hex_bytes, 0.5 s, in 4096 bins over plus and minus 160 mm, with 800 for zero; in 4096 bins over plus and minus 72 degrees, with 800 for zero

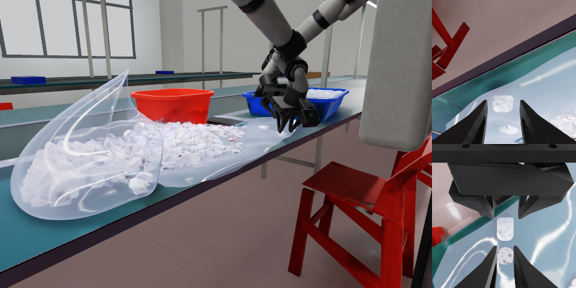R 190 156 881, 17 79 -59, -96 0 -27, 16. L 203 188 829, -10 93 35, -96 0 -27, 32. Camera 213, 0 27 96, 100 0 0

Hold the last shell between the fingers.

7F47F180E8067FC80BE257F880482B7FD801800A0A
